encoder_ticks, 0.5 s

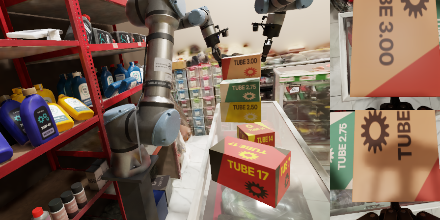R joints -61 -108 -80 -73 103 -53, 610 -134 290, 3 27 -96, 99 -13 0, 0. L joints -99 -115 -67 -87 74 87, 638 83 289, -3 -27 -96, -99 11 0, 0. Camera -561 1 405, 89 35 -28, 32 -94 -15
1357,822,1136,1217,3216,1447,0,924,736,1282,1061,2894,3041,0

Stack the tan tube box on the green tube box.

1431,973,1052,1171,3203,1515,0,916,900,1161,1021,2892,3033,0
